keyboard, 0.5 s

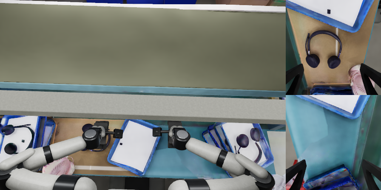R 169 1060 250, 1 100 4, 3 -4 100, 89. L -191 1064 244, 0 100 0, -3 0 -100, 89. Camera 1298, 1 91 42, 100 -1 0

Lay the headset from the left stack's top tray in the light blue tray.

L> a69 r18 s7 q5 l2 x39
